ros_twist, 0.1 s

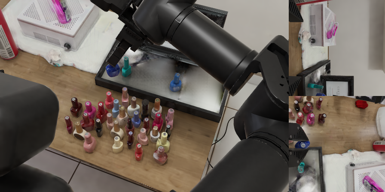R 503 33 173, 3 44 -90, 100 -8 0, 17. L 382 240 144, 96 -13 -25, -13 -99 0, 108. Camera -41 -225 871, 54 17 -83, 32 -95 2

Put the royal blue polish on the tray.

right_twist: {linear: {x: 0.061, y: -0.056, z: -0.003}, angular: {x: -0.02, y: 0.00, z: -0.04}}
right_gripper: {position: 0.002}
left_twist: {linear: {x: 0.000, y: 0.000, z: 0.000}, angular: {x: 0.00, y: 0.00, z: 0.00}}
left_gripper: {position: 0.108}
